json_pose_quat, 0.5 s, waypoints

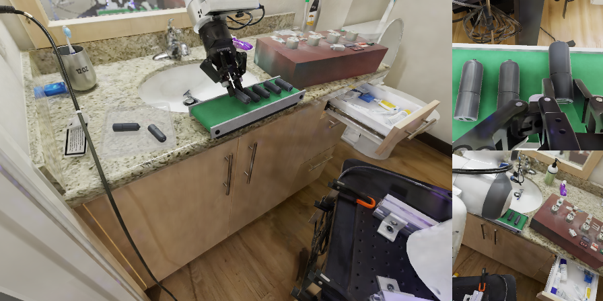R 156 512 75, -34 -62 -71, -89 45 3, 21. Camera -309 314 354, 65 30 -70, 45 -89 4
{"arm": {"position": [0.156, 0.512, 0.075], "rotation": [0.333, 0.488, -0.784, 0.187], "gripper": 0.021}}

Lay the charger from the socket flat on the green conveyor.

{"arm": {"position": [0.168, 0.518, 0.065], "rotation": [0.321, 0.484, -0.789, 0.199], "gripper": 0.000}}
